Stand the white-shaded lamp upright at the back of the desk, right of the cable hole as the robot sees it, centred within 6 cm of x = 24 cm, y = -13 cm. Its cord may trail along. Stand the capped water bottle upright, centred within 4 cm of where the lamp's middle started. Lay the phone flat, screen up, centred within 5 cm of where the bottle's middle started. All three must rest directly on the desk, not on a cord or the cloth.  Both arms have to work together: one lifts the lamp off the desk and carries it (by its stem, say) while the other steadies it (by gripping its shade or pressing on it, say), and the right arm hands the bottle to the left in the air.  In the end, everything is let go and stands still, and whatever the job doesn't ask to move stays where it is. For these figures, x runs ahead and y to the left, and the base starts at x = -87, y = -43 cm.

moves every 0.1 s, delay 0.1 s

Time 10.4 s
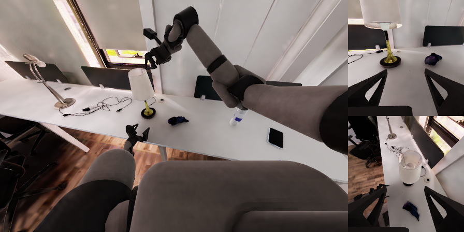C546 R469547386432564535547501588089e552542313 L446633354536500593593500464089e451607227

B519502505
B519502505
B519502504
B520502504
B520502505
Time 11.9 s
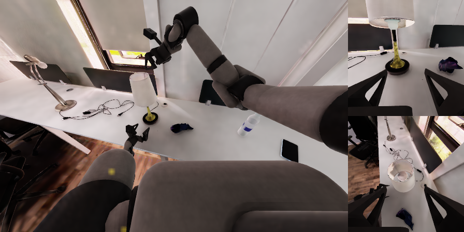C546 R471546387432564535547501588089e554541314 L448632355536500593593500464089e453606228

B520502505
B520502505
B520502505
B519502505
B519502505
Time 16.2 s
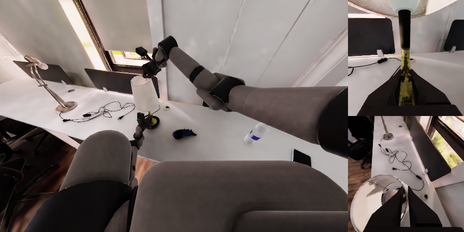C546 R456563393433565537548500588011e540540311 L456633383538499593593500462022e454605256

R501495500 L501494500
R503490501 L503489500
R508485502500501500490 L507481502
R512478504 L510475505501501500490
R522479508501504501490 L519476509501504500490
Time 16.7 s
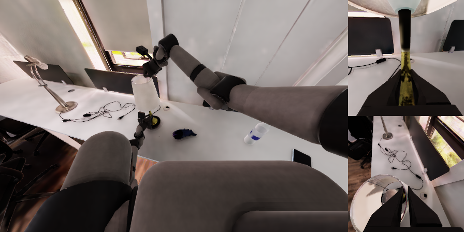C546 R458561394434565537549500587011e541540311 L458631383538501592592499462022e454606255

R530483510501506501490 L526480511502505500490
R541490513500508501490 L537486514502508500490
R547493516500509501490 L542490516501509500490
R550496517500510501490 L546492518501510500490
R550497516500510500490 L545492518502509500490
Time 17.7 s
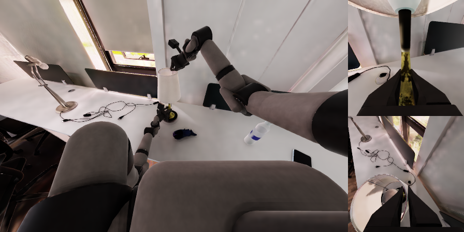C546 R499557406447565553571500570011e561546311 L496628395562502578579499438022e461601272

R539500512501507500490 L536495516503507499490
R527505508501505500490 L526501511502505499490
R520508506501503501490 L520504509502503499490
R511508504 L510506507
R505506503 L505502507
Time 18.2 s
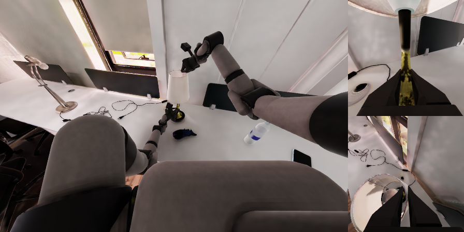C546 R515562410452566557577501564011e568549310 L510633399569502572572499431022e469596284

R501501502 L502501505
R500501501 L502501503
hold
hold
hold
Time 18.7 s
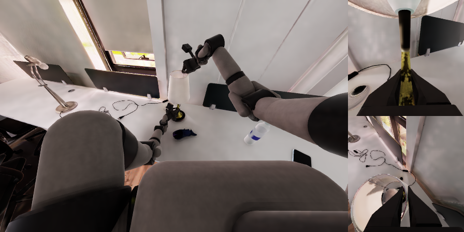C546 R515563410452565558577500564011e569550309 L511633401569500573573501431022e473592290

hold
R499501500500500500540 L500501499500500500540
R499501500500500500540 L500501499500500500540
R500501500500500500536 L500501499500500500535
R501499500500500500516 L499500500500500500515
R500497500
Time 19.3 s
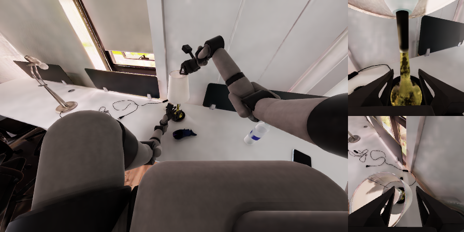C546 R515564410451565558577501564050e569551309 L511633401569500573573500431059e473592290

R500497500
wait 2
R502491497 L494499494
R504483494 L489498489
R513478488500500500534 L479500479
R521477484501500500534 L471505471
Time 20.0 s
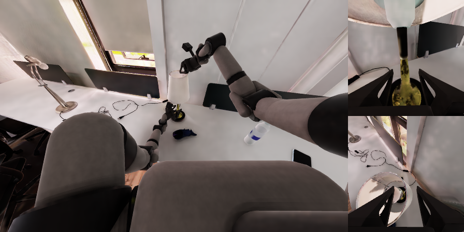C546 R516560409451565558577500564059e571551309 L509630399570497572572502430060e469595284

R536490477501500501524 L468499464498499501529
R545504472500500501506 L467492463498499501529
R556523466 L477486462499501500518
R560528464498501501500 L487485463
R560528462500500501500e555523455 L504489463498502500500
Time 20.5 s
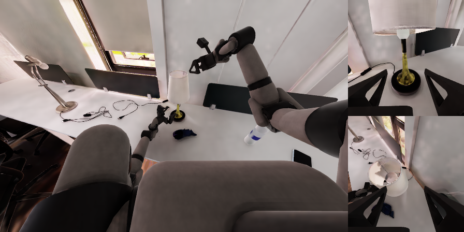C546 R534555395450562561576499565088e587557300 L496624383570498571571501430088e454603263

R559528462e554517450 L518492463498503501500
R561527463500501500500 L530498463498504500500
R559524462 L536500462499504500500
R556528460499499501500 L537502463499504500500
R554530460 L537500464498504500500
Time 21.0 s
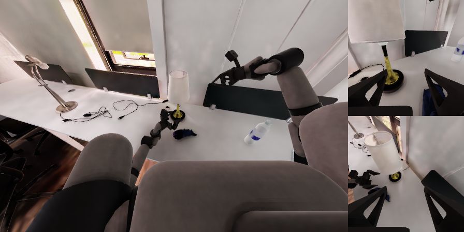C546 R561563379449559563577498564088e608566279 L505619368573498568568501427088e449604250

R554531460498499501500e521510438 L537499464498504500500
R551530459498498501500e512511439 L537498464499504500500
R552531459498498501500 L537499464499504500500
R551531459498498502500 L536499464499504500500
R554531460 L536497464499504499500
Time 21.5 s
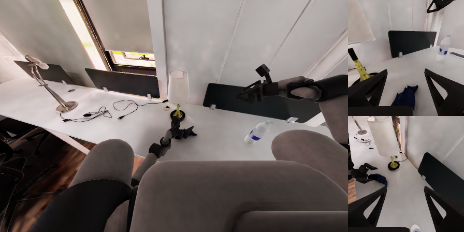C546 R590572357445556562574498567088e616573248 L525618349579499561561501421089e450605240

R558528461499501502500 L536497465499504499500
R556525461 L536498465499504500500
R557526461500500502500 L535497465499504500500
R556526463 L531497469499503500500
R554526464500501502500 L527497474499503500500
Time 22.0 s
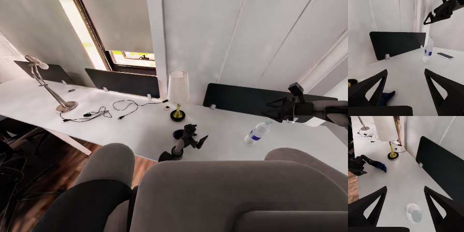C546 R617583339443554562573499569088e611579230 L543616332584499554554501416089e452605233

R546530472 L517498484
R540534478 L509497491
R530539486 L503498496
R526542490499500501500 L502497498
R519536494 L501498499e496499504
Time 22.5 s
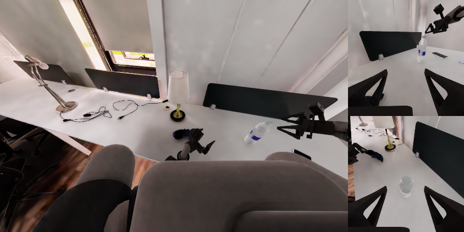C546 R637598328443553563573499568088e609581226 L549616325585500552552501415089e454605231

R517528495 L501498499e496499504
R510511499e504496502 L502498499
R505502500e504495500 L500498501
hold
hold
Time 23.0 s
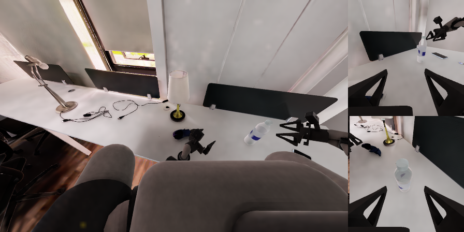C546 R642608327442553562573500568088e610581227 L550616325585500553553500415089e453605232

hold
hold
hold
hold
hold
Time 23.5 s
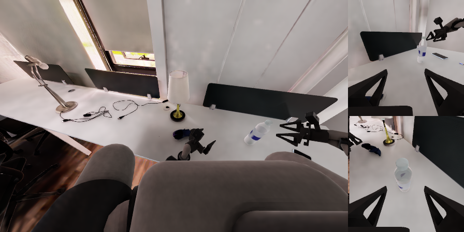C546 R642608326442553562573500568088e610581227 L550616325585499553553500415089e453605232

hold
R493506504
R486512508
R478518513
R476519515
R479516517
R482514518
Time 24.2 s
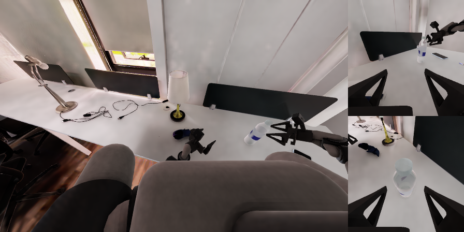C546 R636614331442553563574501567088e609582227 L550616325585499553553500415089e453605232

R486509517
R488507514
R493504508
R496501504
hold
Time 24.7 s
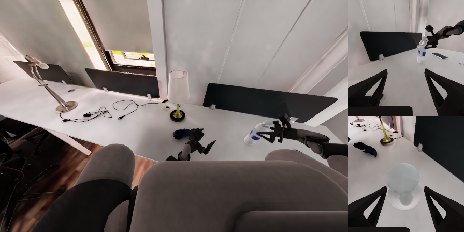C546 R630620337442552562574501567088e609583230 L550616325585499553553500415089e453605232

R499499502
hold
hold
hold
hold
hold
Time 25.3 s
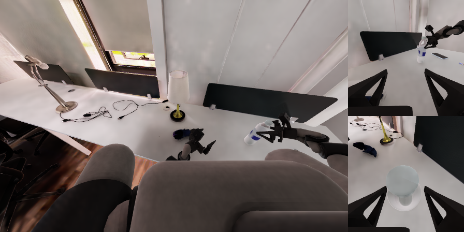C546 R630619337442553563574500568088e609583230 L550616325585499553553500415089e453605232

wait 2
R500500500501500500460
R500500500501500500460
R500500500500500500460
R501500500500500500460
R501500500500500500460
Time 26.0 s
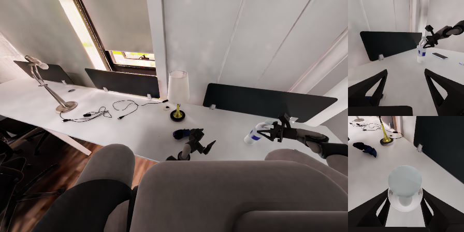C546 R630620337442552563574500568059e609584230 L550616325585499553553500415089e453605232

R500500499500500500460
R498490500
R497482500
R489472501501498500490
R483467501501496500490
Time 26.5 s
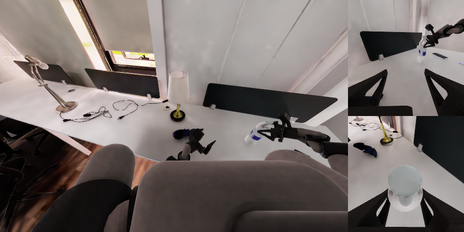C546 R629617337443554562574500567059e609583229 L550616325585499553553500415089e453605232

R470469501501492501490
R464473501501490500490
R453480500501486501490
R446484499501484501490
R441488499500482501490
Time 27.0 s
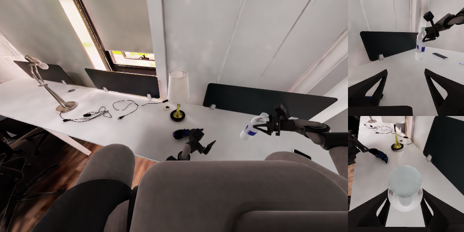C546 R615606337436553555565499576059e609582227 L550616325585499553553500415089e453605232

R439489499500481501490
R440489500500481501490e505496512
R441486501501482500490e507494515
R446485502502483499490
R451489501501484499490
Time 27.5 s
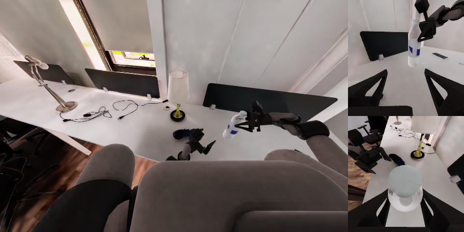C546 R585603337421553532538501592059e612580231 L550616325585499553553500415089e453605232

R461489502501488500490
R466489501501489501490
R482490502502494501490
R493492502
R499494502
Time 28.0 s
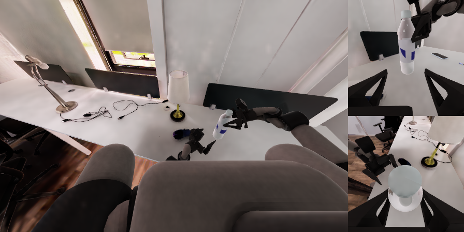C546 R567601337417554515519502598059e616576239 L550616325585499553553500415089e453605232

R499494502
R499494502
R500495501
R500497501
hold
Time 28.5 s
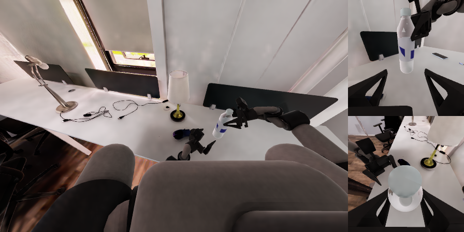C546 R567600337417553516519500598059e616576239 L550616325585499553553500415089e453605232

hold
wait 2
L511500507
L523501513
L534501521
L537499525
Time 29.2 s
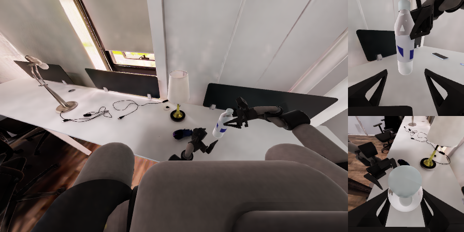C546 R567599338417553516519500598059e616575239 L555617327585500552552499415089e458606235

L535497525
L531495523
L525496519
L521497515
L512498509501500500460
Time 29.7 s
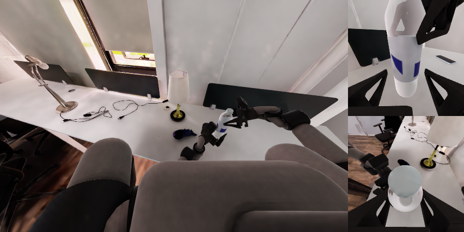C546 R567599338417553516519500598059e616575239 L570617337585500553553499415089e471609245

L505498504500500500460
L501499501500500500460
L500501500500500500460
L500500500500500500460
L500501500500500500460
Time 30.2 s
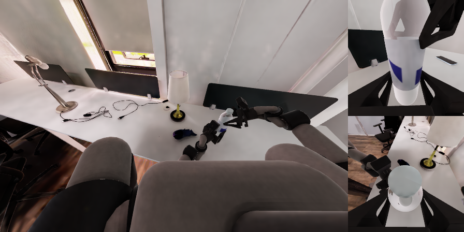C546 R567599338417553516519500598059e616575239 L572617339585499553553499415059e474609247

hold
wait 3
R500500499500500500518
R500500499500500500518
R499501499499500500517
L500496501
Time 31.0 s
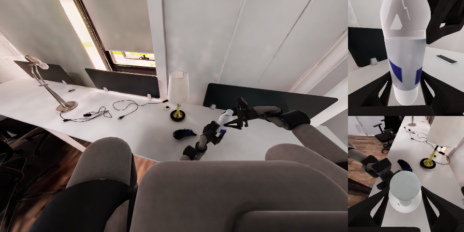C546 R567599338416553516519500598074e616575239 L573619338585501552552499415059e474609247

L500493502
L499494502
L499494502
R510495498 L500496501
R519488496 L500498501
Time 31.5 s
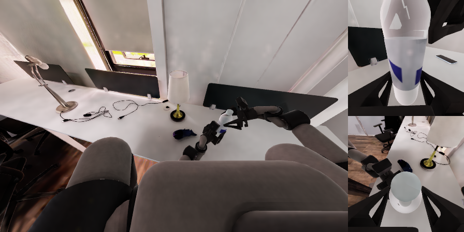C546 R567599337416553516518500598076e616575239 L573618338585501552552499415059e474609247

R532483495500502500500 L494498503
R540485493498504500500 L488498505500498500490
R546494489495510500514e498498482 L471499510500494500490
R548501487494515499514e496499478 L460503513499492500490
R553516483490522498508 L447504517499489501490
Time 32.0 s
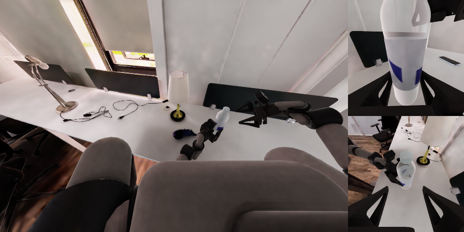C546 R584590334419554522526499597084e615576234 L566615342583499556556500417059e471609246

R555524481488527498500 L443506516499488501490
R559528480488530498500 L441505517499488501490
R560528481488531497500 L442504517498488500490
R561526481488531497500 L441502517499488500490
R560525481489531496500 L441503517499488500490
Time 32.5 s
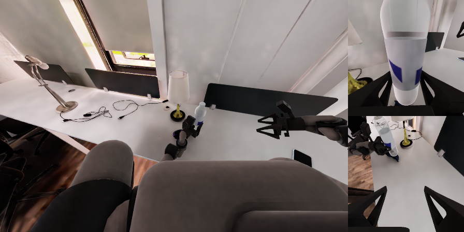C546 R611599326437563545566514574088e609579222 L537615352569499572572500431059e463609240

R561525480489531496500e488511493 L441505517499488501490
R560525479489531496500e489513498 L442505517499488500490
R561523481490532497500 L443507518499488500490
R560522482490531496500 L442509519500488500490
R560522481489530496500 L443512519500488500490
